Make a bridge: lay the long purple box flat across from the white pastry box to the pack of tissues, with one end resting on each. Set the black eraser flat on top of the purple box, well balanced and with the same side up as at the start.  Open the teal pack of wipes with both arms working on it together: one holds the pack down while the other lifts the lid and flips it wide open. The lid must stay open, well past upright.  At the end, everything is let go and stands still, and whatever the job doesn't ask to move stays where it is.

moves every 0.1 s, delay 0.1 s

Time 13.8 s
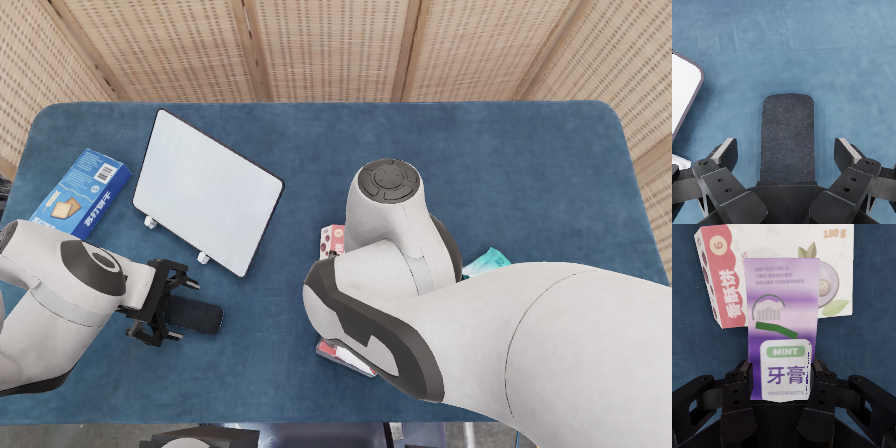C568 R512689300499600492599500486044e551549226 L432703289544589492480501402085e429549236

R502512499 L498521499499502504500
R502510499 L495517501499502504494
R503509499 L494514503500502504494
R503507499 L494510505500502504489
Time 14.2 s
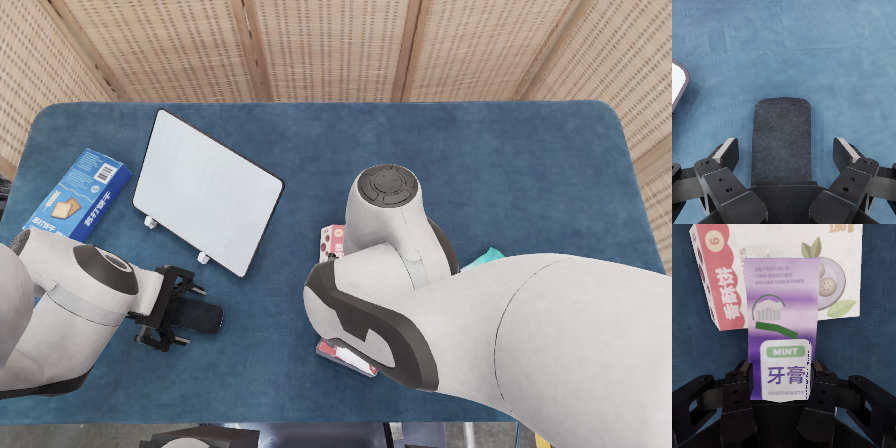C568 R512692300498600491599501486044e550550229 L434707287544589491480500402081e432550241

R503505499 L494508506500502504493
R504504499 L495506506500502503487
R504503499 L495504506500502503492
R504503499 L496503505500502503487
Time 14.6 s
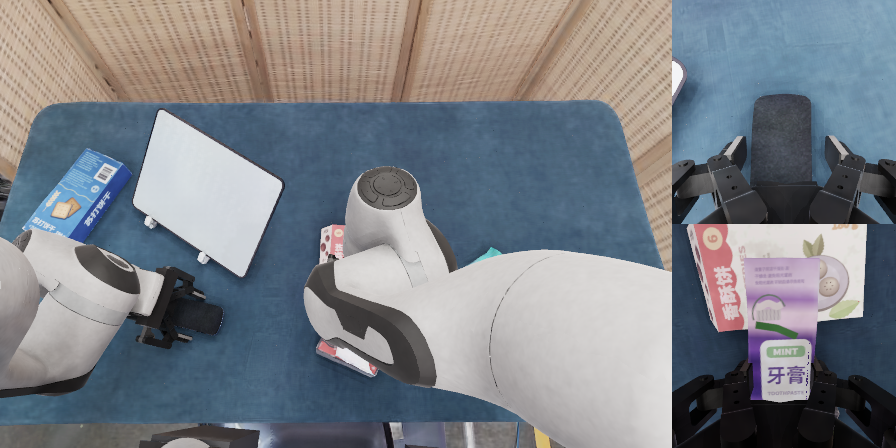C568 R512694300498600491599501486044e550550230 L433708288543590492480501402067e432550242

R504502499 L496501503500502502492
R504502499 L497499502499501502487
R504502499 L497498502499501502492
R504502499 L497496502499501502487
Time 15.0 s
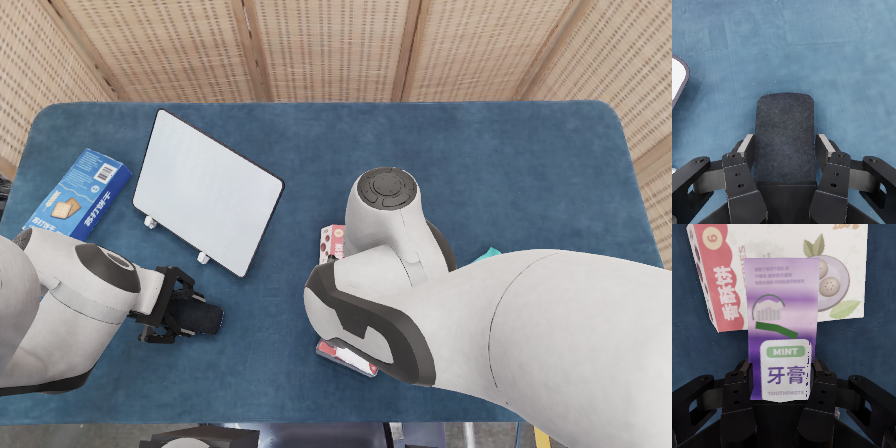C568 R512694300498600491599501486044e550550231 L433708288543590492480501402051e432550242

R504502499 L497495501499501502491
R503502499500500499531 L497495502499501502460
R503501499500500500531 L497496502499501502460
R502500500500500500531 L497497501500500502460
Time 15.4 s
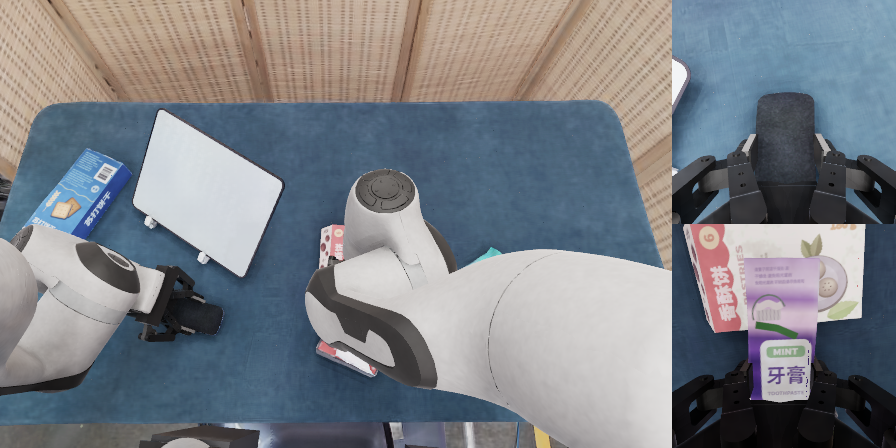C568 R512694300499600492599500486048e550550231 L433707288542590491479500402047e432550241

R501500500500500500523 L497497501
R501500499500500500514 L497498500
L498498500
L498499499
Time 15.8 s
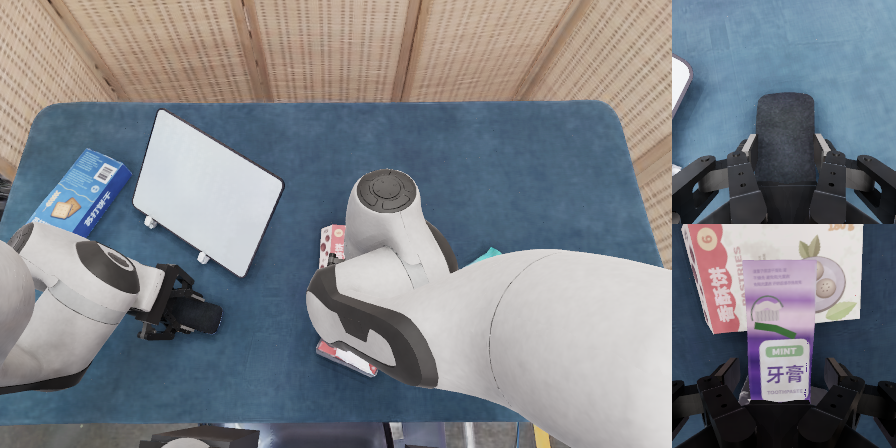C568 R513694300499600492599500486075e550550231 L432707289541591491478500402047e432550241

L499499498
L499500498
L500500498
hold
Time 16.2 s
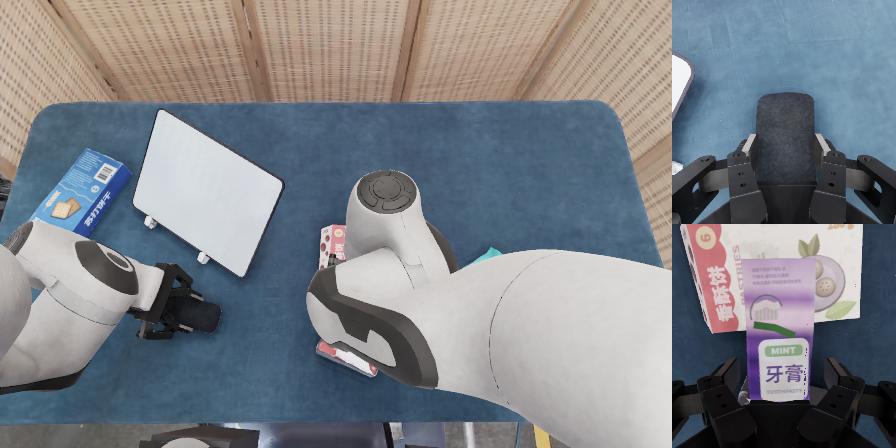C568 R513695300499600492599500486075e550550231 L432706289541591491479500402047e432550240

hold
hold
R500485500 L501488500500502500490
R500471500 L503475500500503499490
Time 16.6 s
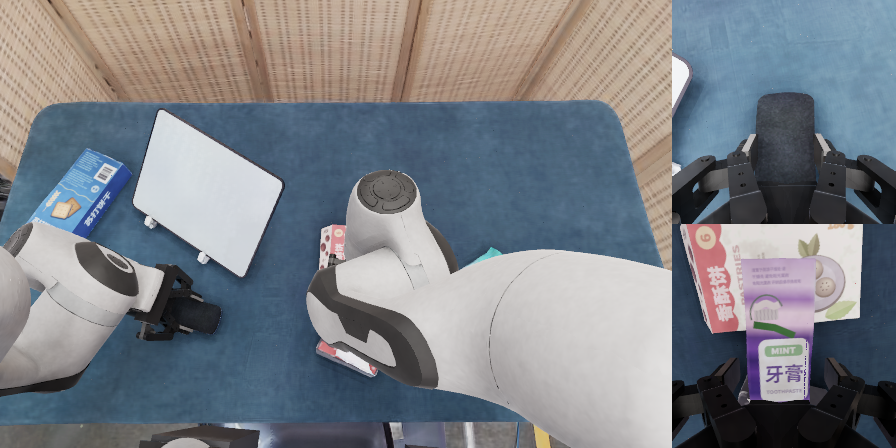C568 R513695300499600492599500486075e550550230 L432706288541591491478500402047e431549238

R500455500500506500500 L511461502500510498490
R500442498500512500500 L521450503500516496490
R508447497500519500500 L529447502500520495490
R515456495499523500500 L532448502500522496490
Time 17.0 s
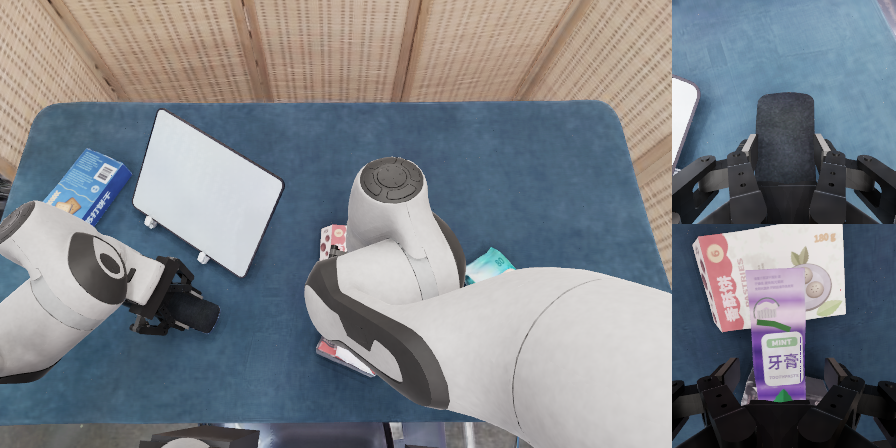C568 R513685301499600494598500480075e552548223 L434697289538591485466499406047e427548228

R515472494499519501500 L525461502499516497490
R526486491498520501500 L528469503498517498490
R535495489498523501500 L532474503497520498490
R529499489497518501500 L526482502497517499490
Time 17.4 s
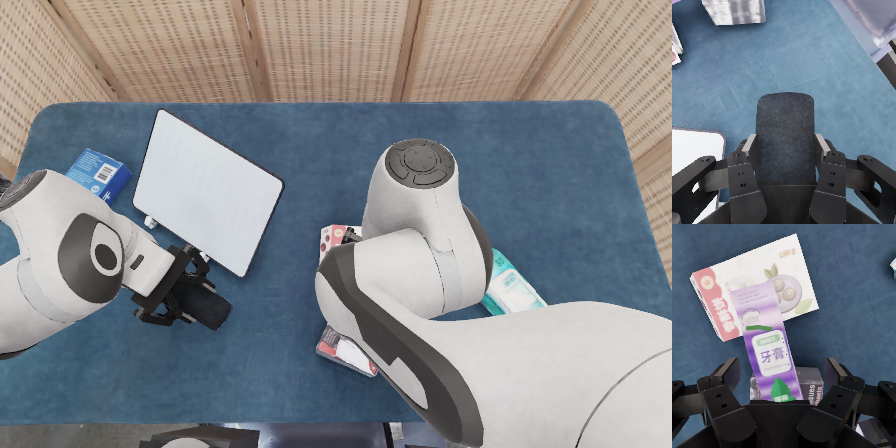C568 R519676302498600496592500461075e554547213 L442686290537591480450501414047e424547217

R531499490498519501500 L532487505497519499490
R532498491499521501500 L537490505497521499490
R526497492499518501500 L533493505496518498490
R529497492500519501505 L537495506496520499490
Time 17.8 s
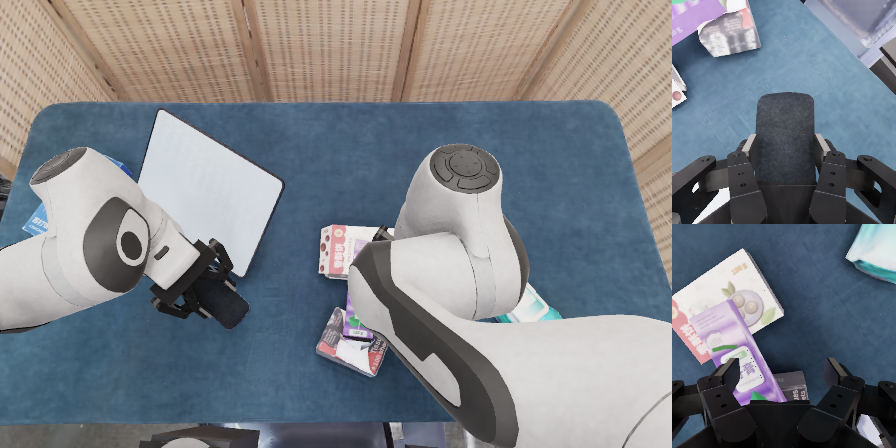C568 R530677301497600495583499444075e555547210 L452682291533591474436501423047e425547217

R532497493500521501505 L541498507495522498490
R527497494500518501500 L537499507495519498490
R530498494501520501500 L542500508495520498490
R532498495501521501500 L546500509495521497490
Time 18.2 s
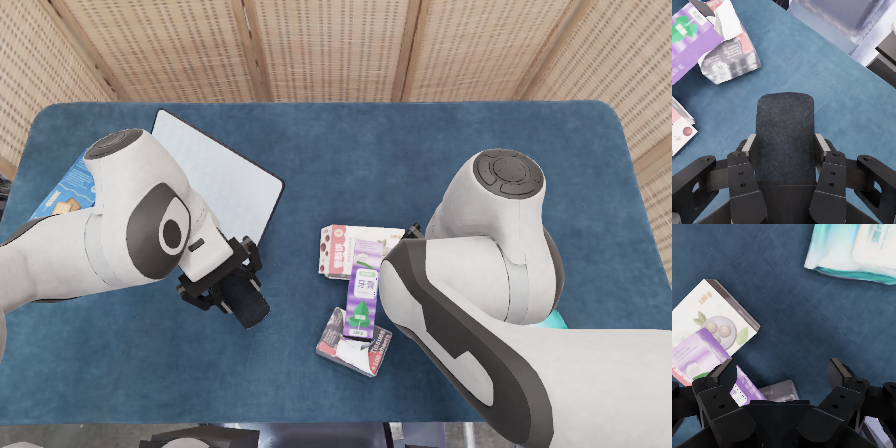C568 R540677299497600495571499430081e556546207 L462680292527591468423500436047e428547221

R527498495501518501500 L541500508495519497490
R530498495501519500500 L545500508494520497490
R533499496501521500500 L548500508494521497490
R528499496501518500500 L542500508494518497490
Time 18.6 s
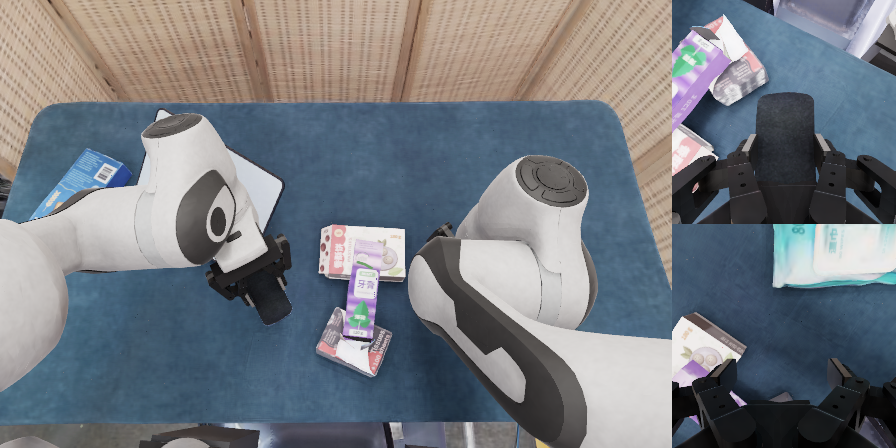C568 R550677299496600497557499418081e556547204 L472679293520591463413500452047e434547227

R532499496501519500500 L546501508494520498490
R535499496501521500500 L549501508493521498490
R530498497500518499500 L543501506493519498490
R533499497500519499500 L547502507493520498490
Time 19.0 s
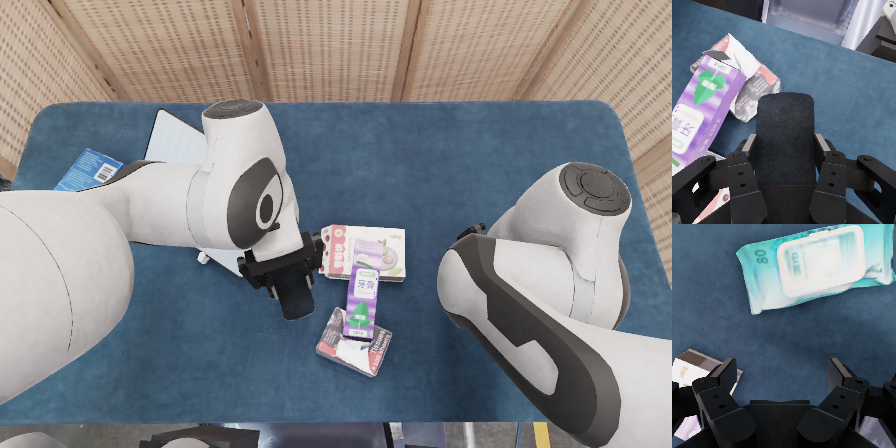C568 R560678298495600498539500408081e557547203 L483678295513591460405499468047e440548232

R535499497500520499500 L549502507493522498490
R530499497500517499500 L542502506493519498490
R531499497500517499500 L542503506493519499490
R528500497500516499500 L538504506494518499490
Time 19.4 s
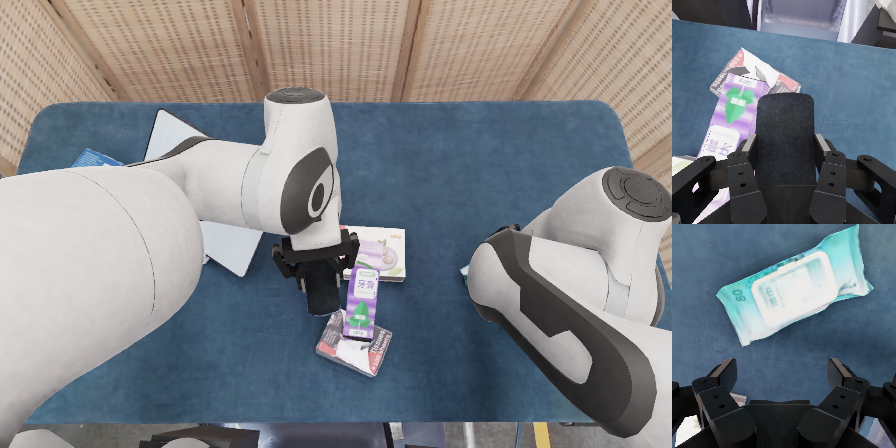C568 R570678297495600499521500402081e557547203 L495677297506590457401500485047e447550238

R526500498500516499500 L535504506494518500490
R522500498500513499500 L530504505494516500490
R519501499500511499505 L527504504494514500490
R516501500500510499505 L523504503494513500490
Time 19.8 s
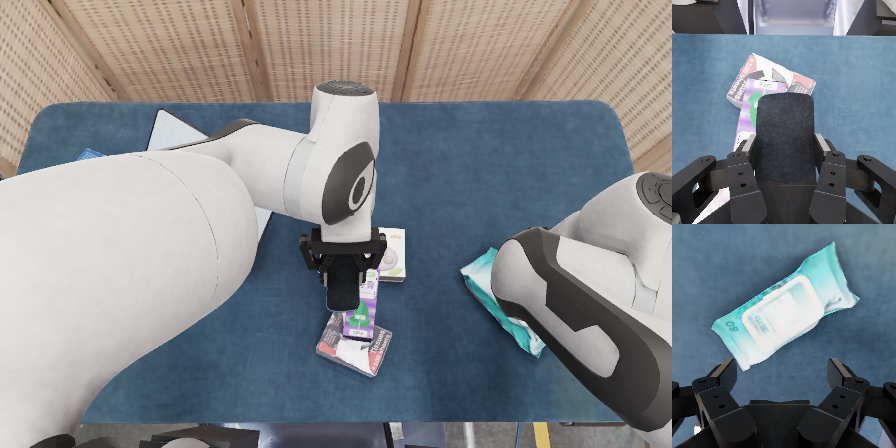C568 R578678297496600500507500400081e557547204 L504677299500590455400500498047e452552242

R514501500500509499500 L519504503494511500490
R512502500499507499500 L517504502494510500490
R511502500499506500500 L516504501494509500490
R511502501499506500500 L516504500495509500490
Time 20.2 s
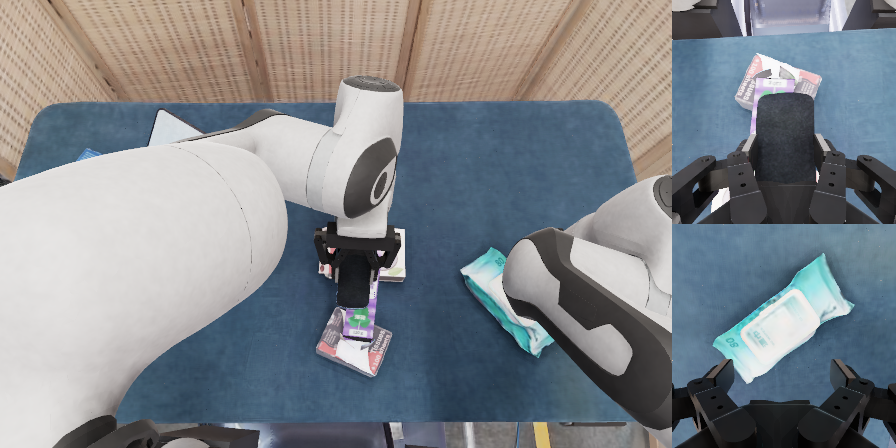C568 R582677296497600501499501400085e557547204 L508676300497589455400499506047e455553244

R511502501499506500500 L516504500495509500490
R509502502499505500500 L514504499495508500490
R506502503499504500500 L511504499495507500490
R504502503 L508505499494506500490
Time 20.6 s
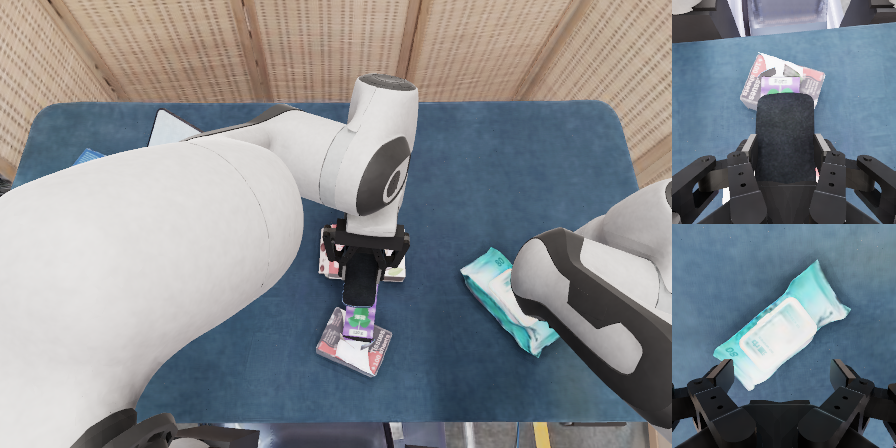C568 R584677296497600501494501400085e557547204 L511676300495589455400499510047e457554245

R503502504 L507505498494505500490
R502502504 L506505498495505500490
R502502504 L506505498495504500490
R502502504 L506504499496503500490
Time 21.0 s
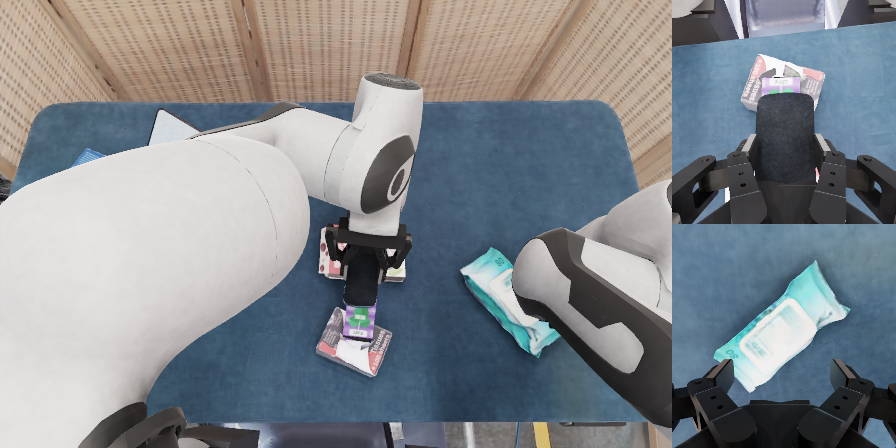C568 R585678296497600501492500400085e557547204 L511676300494589454401499512047e458555246

R502501504 L505503499497502500490
R502500503 L503502500
R501499502
hold
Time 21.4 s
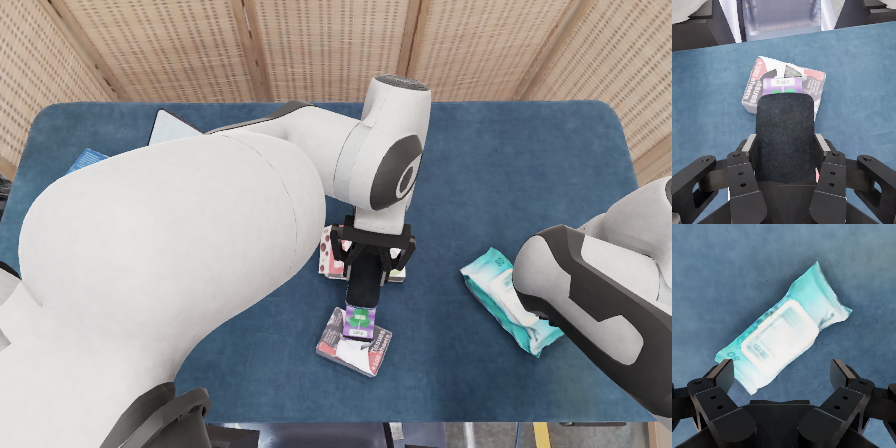C568 R585678297497600500492500400085e558546206 L513678300492587452401499515047e460557248

L500498499
L500498499
L500498498
L500498498
L500498498
L500498498
L500498498
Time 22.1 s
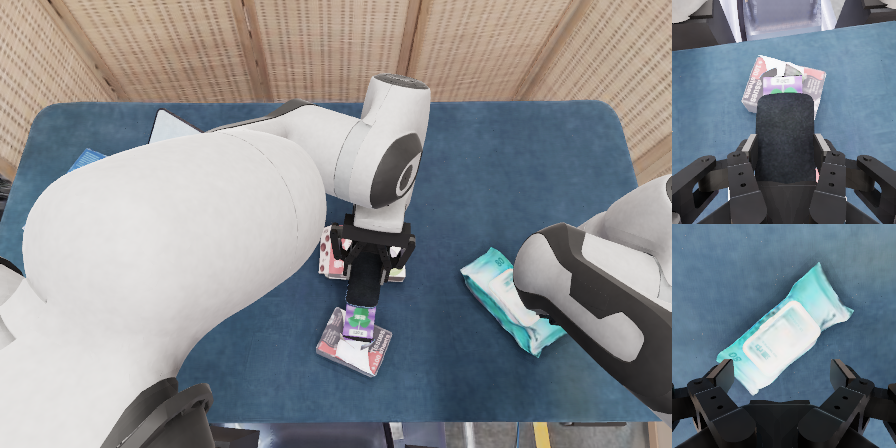C568 R585678297497600500492500400085e558546206 L513678301492587451401499515047e460557249

L500498498
L499499498
L499499498
L499500498
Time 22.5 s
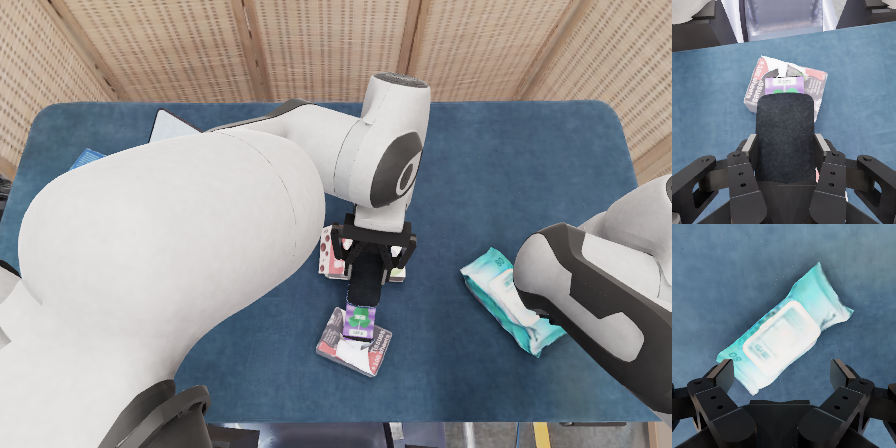C568 R585678297497600500492500400085e558546206 L513677301493587451401500515047e460557248

L499501498
L499501498
L499501498
hold
hold
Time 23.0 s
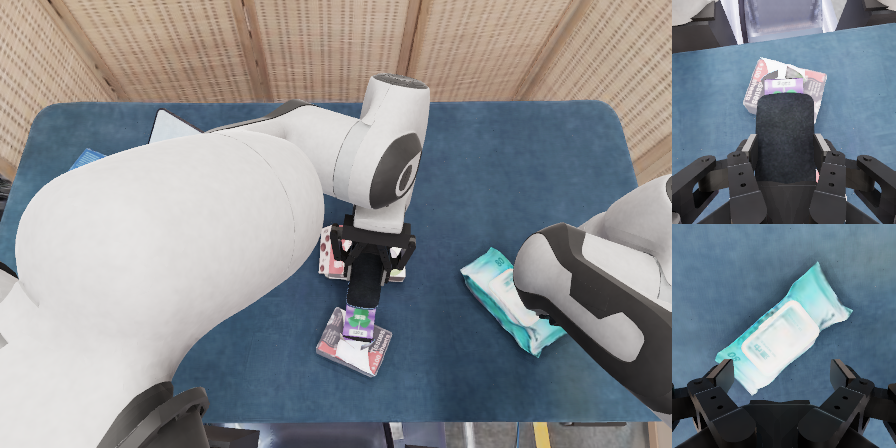C568 R585678297497600500492500400085e558546206 L513677300493587451401500515047e460556248

hold
hold
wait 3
R499504499500508499500 L500508500
R500507499500516499500 L500516498
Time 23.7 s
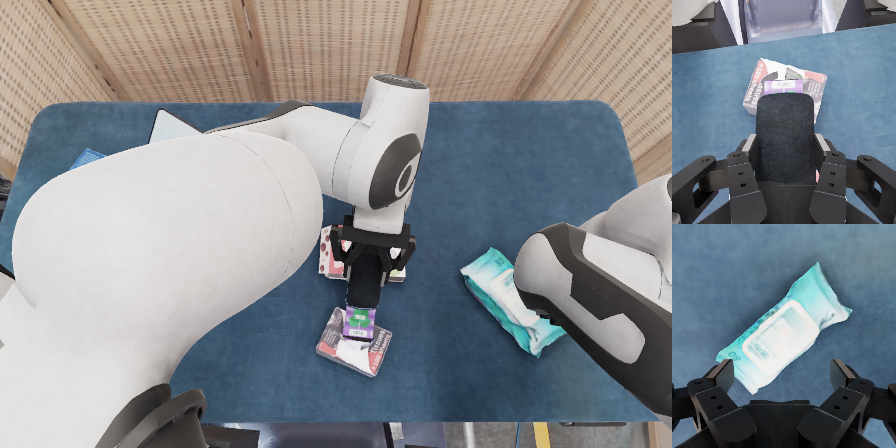C568 R585678297497600500491500400085e558546206 L512677300493587451401500515047e460556248

R500510500500522499500 L500522498500499500490
R501511501501525499500 L500526499
R502513502501526499500 L501525501
R502515503501527499500 L502524503
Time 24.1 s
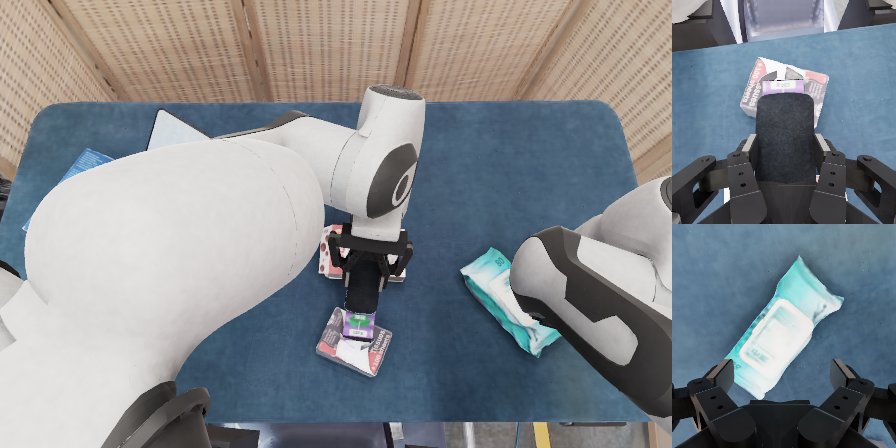C568 R585679296498600499471498404085e557546206 L512681298493587451401500514047e460557249

R502516504501528499500 L503519504
R501517505501528499500 L503515505
R501517505501528499500 L503511505
R501517505501528499500 L503509505
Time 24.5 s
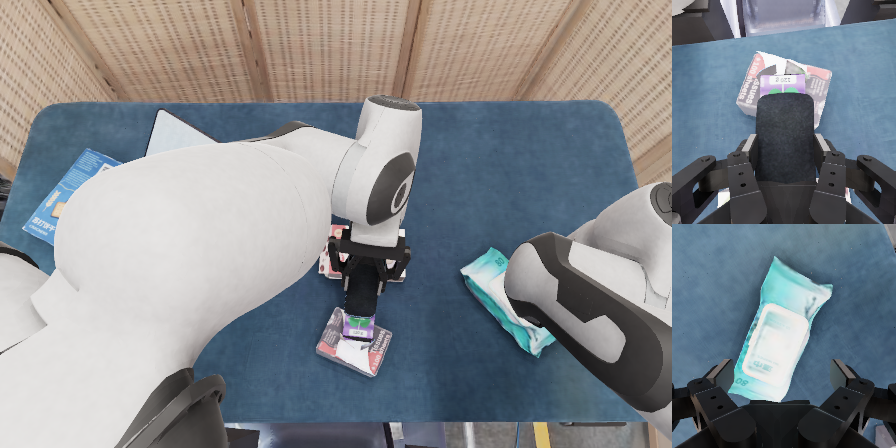C568 R585681295499600499446499416085e557546208 L512685298493587450401499513047e461558250

R501516505501528499495 L503508505
R501516505501528499495 L503508505
R502513505502520500500 L502508505501500500528
R502511506502512500500 L502508504501500500528
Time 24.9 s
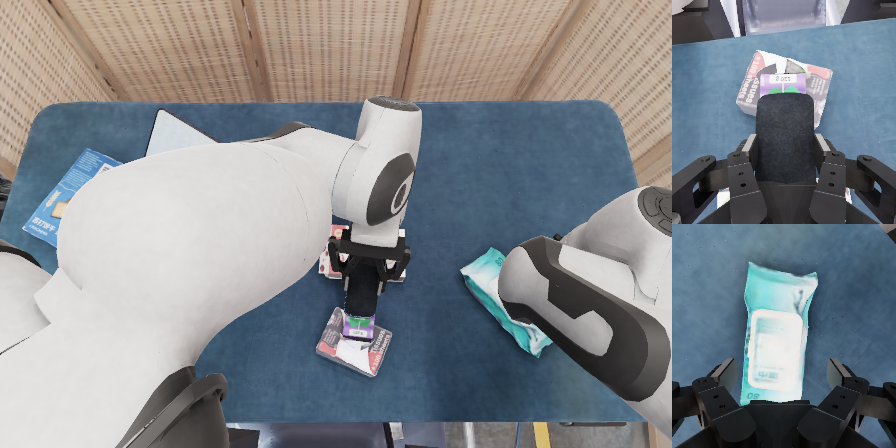C568 R585684295500600498425499434080e557546211 L512685298493587451401499513047e462558250

R502509505502506500500 L502507504500500500528
R501507506502503500500 L502505503500500500521
R501506506 L502502502500500500512
R501506506 L502500503
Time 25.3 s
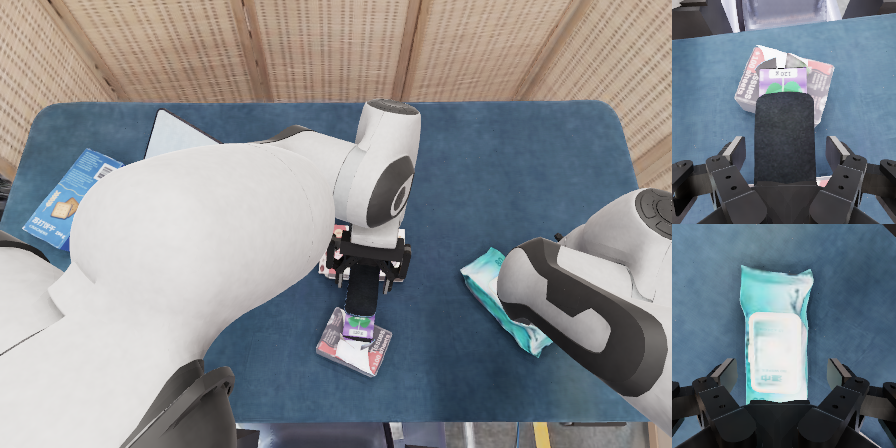C568 R585685295500600499421499439080e557546212 L512688298493587451401499513073e462559251

R501506504 L502499502
R500505502 L502498502
R499503501 L501499501
hold
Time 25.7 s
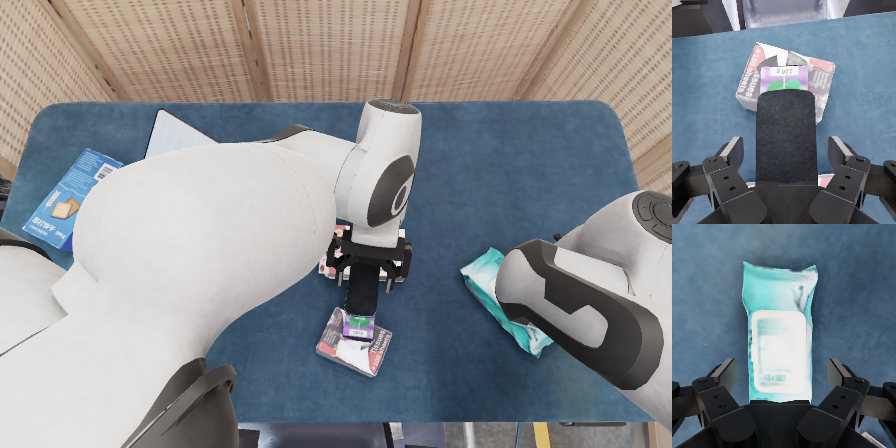C568 R585687296500600500421500439080e558547214 L512687299493587451401500513075e462559251

hold
R500498501
R500498501
L500487500
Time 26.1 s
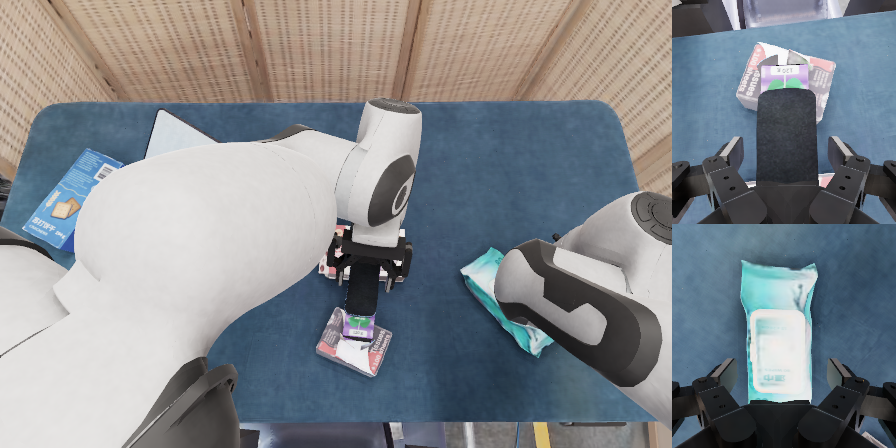C568 R585687296500600500420500440080e558547214 L513688299493587451401500513075e462559251

L500474500
L509463501499494500500
L518456501498488500500
L516462499498488501500
L524475500498487502492
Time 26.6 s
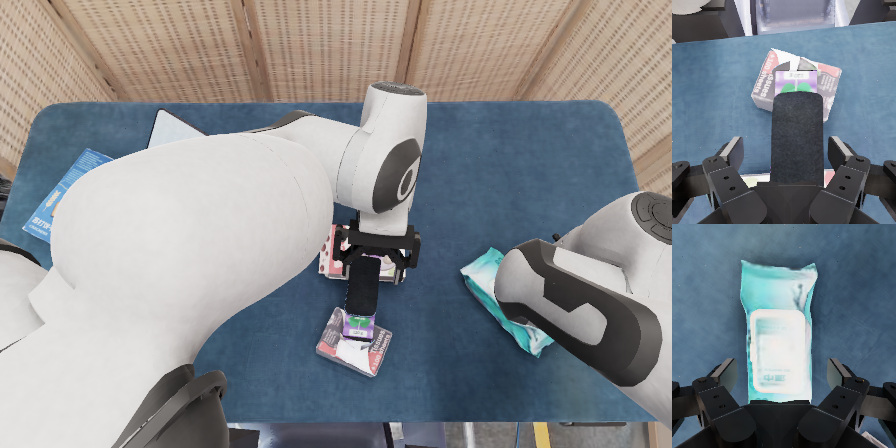C568 R585687296500600500420500440080e558547214 L516680301497587450400501508075e461558250

L532487501498486502492
L540495502497484502494
L545500504497484502495
L547504507497484503495
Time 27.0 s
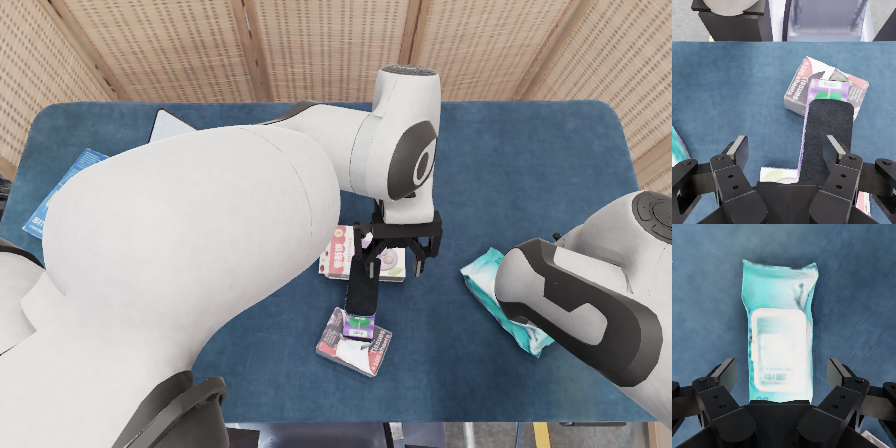C568 R585687297500600500420500440080e558547214 L526675301505586449400502494066e462558251

L548505509497484503495
L550505510497484502500
L551505511498484502500
L551505512499483502500
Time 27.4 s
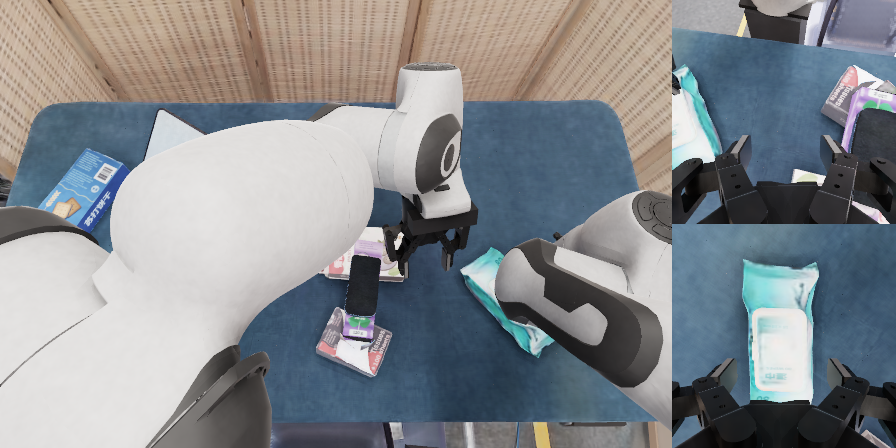C568 R585687297500600501420501440080e558547214 L540676303512584447402501479061e467563255

L551508512499483502491
L552511512499483502491
L551513511499483502494
L548519511499483501496
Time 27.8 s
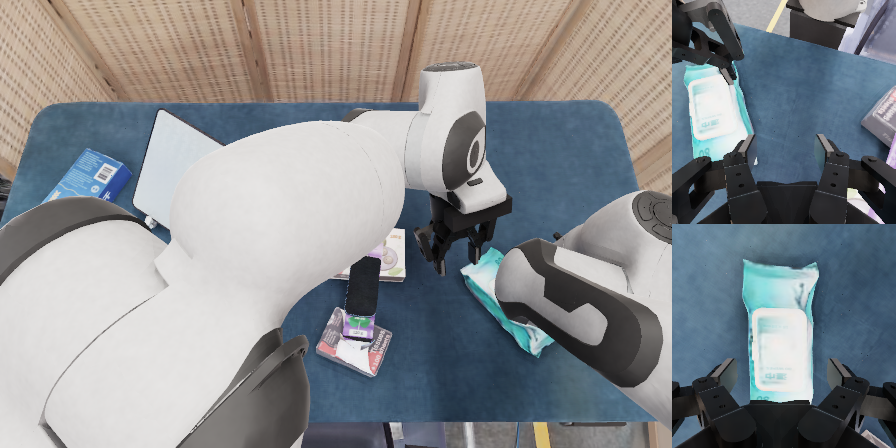C568 R585687297500600501420501440080e558547214 L554677306521583448407501464052e472568259

L543522510499484501500
L536522509499486501500
L530520509500488502500
L523514507500491502500
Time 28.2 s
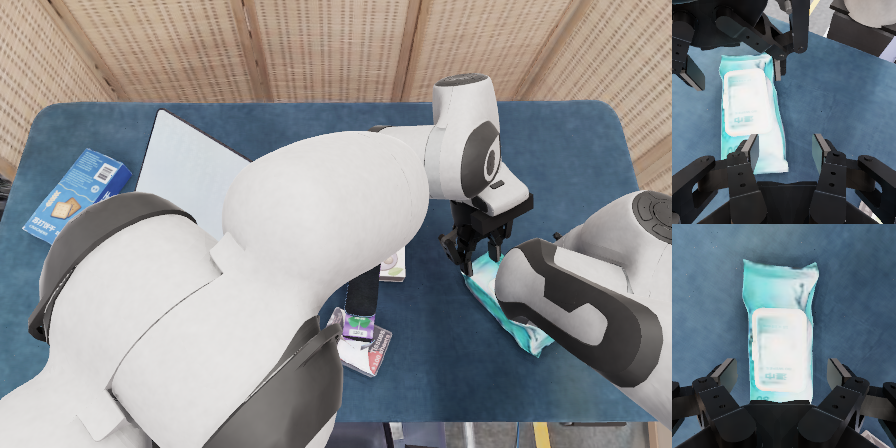C568 R585687297500600501420500439080e558547214 L566683308529582450413501451048e477573262

L520511506501492501500
L518508505501493501500
L516507505501494501500
L514507504501494501500
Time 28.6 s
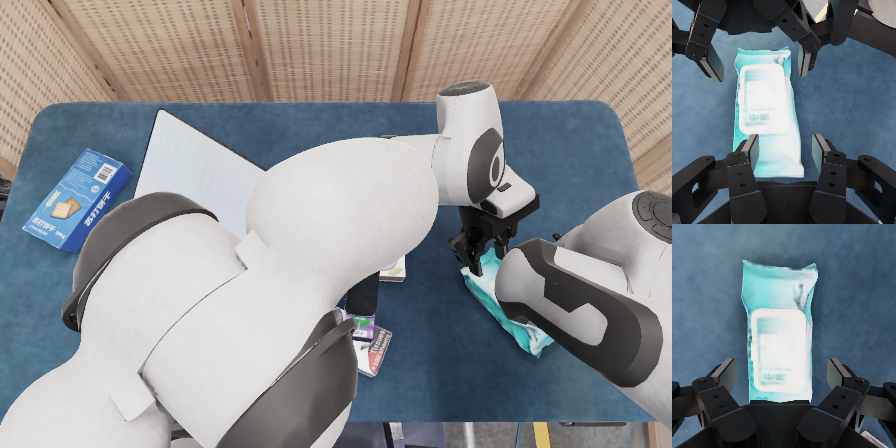C568 R585687296500600500420500439080e558547214 L570687310532581451416500446048e479577264

L513507504501495501500
L513507503501495502500
L513507503501495502500
L512506503501495501500
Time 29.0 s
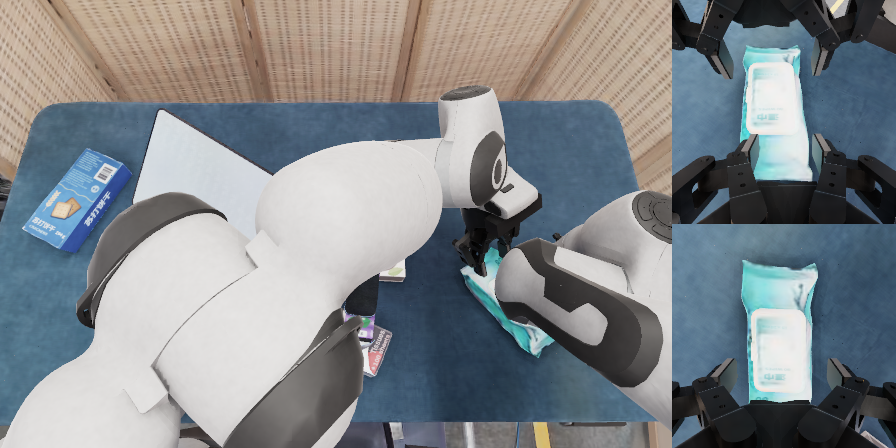C568 R585687296500600500420500439080e558547214 L573689310533581452418500443048e480579264

L509504502501496501500
L506502502501497501500
L505501502501497502500
L505500502501498501500
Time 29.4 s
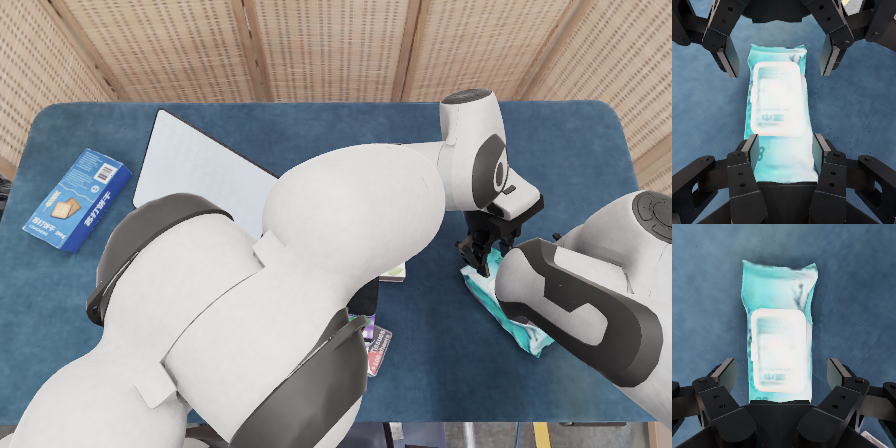C568 R585687296500600500420500439080e558547214 L574690310534581452419500442048e481580265

L505500502502498501500
L504500501
L502501500
hold
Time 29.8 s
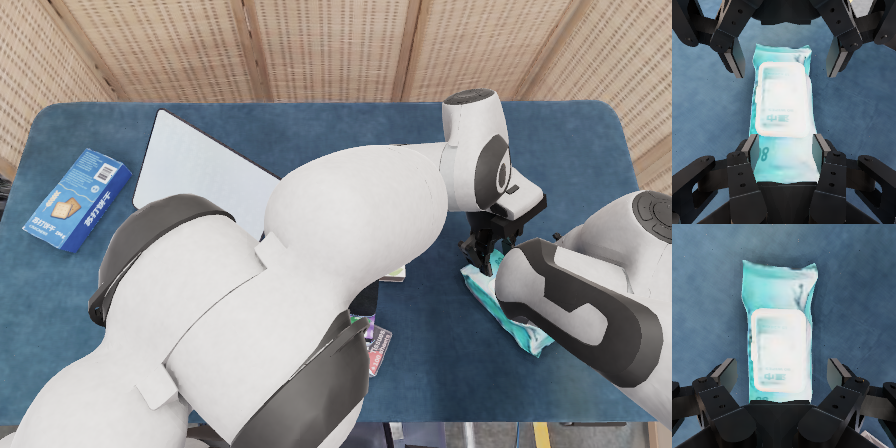C568 R585687296500600500420500439080e558547214 L576690311535581454420500440048e481580265

hold
L497501502
L497501502
L498500501
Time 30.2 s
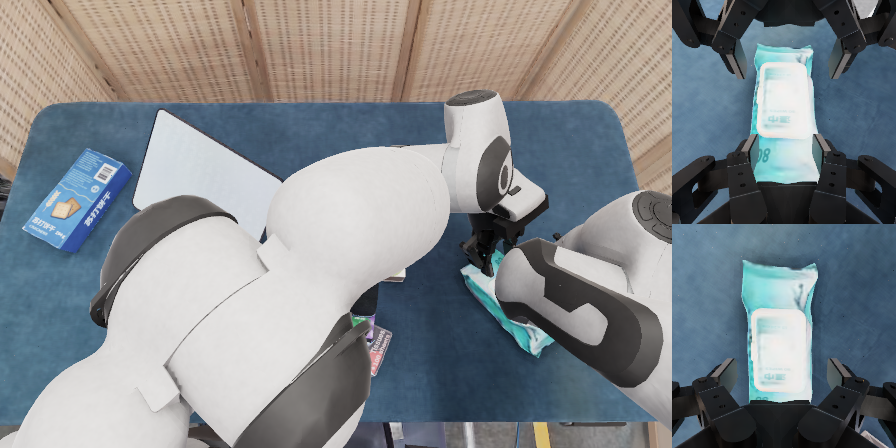C568 R585687296500600500420500439080e558547214 L576690311535582454420500440048e482580264

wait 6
R500506500 L500507500
R500512500 L501514501
R499518500 L502520501
R499524500 L503524503
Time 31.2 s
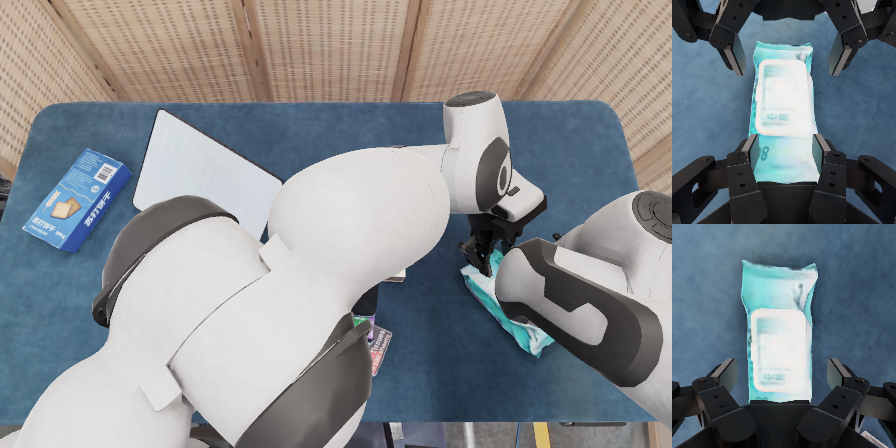C568 R585687296500600500420500439080e558547214 L575692311534582454420500440048e482580265

R500528501 L504522503
R500530501 L505518503
R501529500 L505515503
R501527500 L505512502
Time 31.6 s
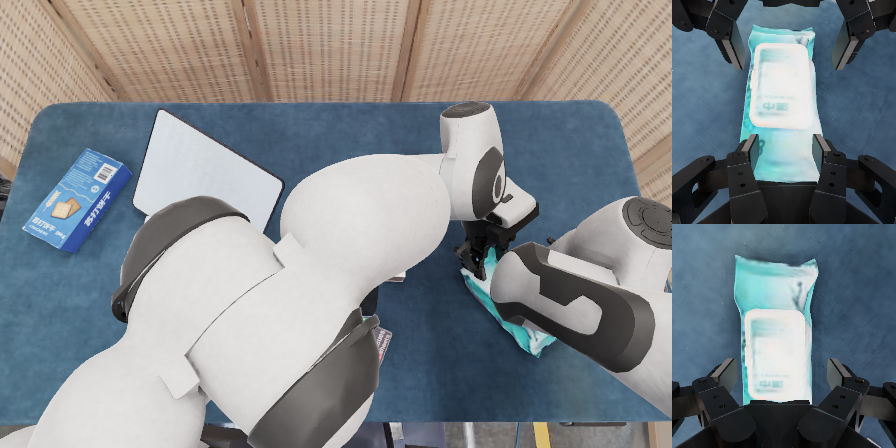C568 R584692296499600499421499439080e561547219 L575698311533582454421498439048e484583266

R500523499 L505512502
R500519498 L505512502
R501514499 L505512502
R500511498 L505512502
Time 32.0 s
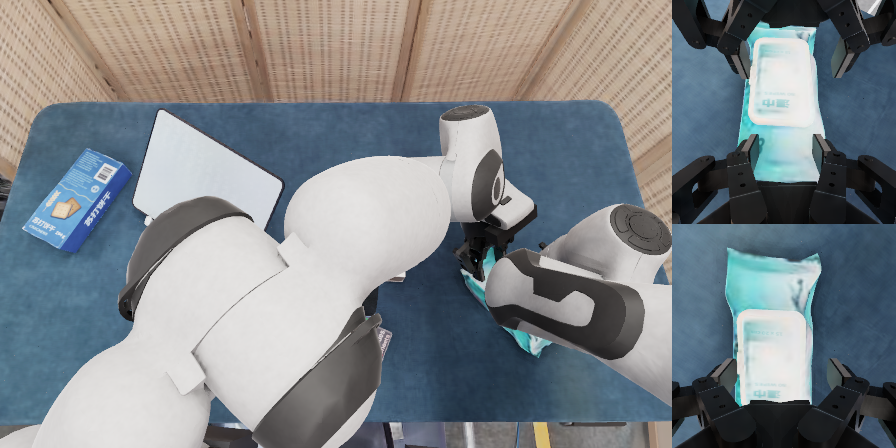C568 R584697296498600499421498438080e563548224 L575700311533582454420498440048e484584266

R500510498 L505511502
R499510498 L505511502
R499511497 L505511502
R498511497 L504510502
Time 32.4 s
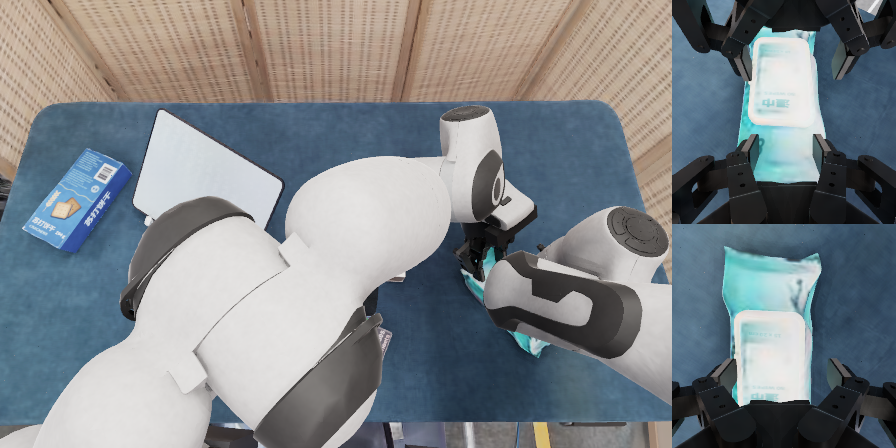C568 R584698296498600499421498438080e563548225 L575700311533582454420499440048e484585266

R498511497 L504510502
R498511498 L504510502
R498510499 L504510502
R497510499 L504510502
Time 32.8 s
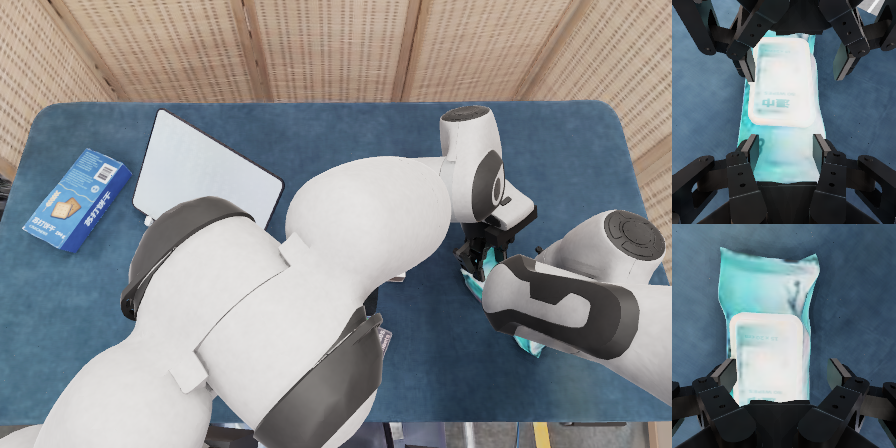C568 R583699295498600499421498438080e564548226 L575700311533582454420499440048e484585266

R497510499 L504510502
R497509499 L504510502
R497509498 L504510502
R497509498 L504509502
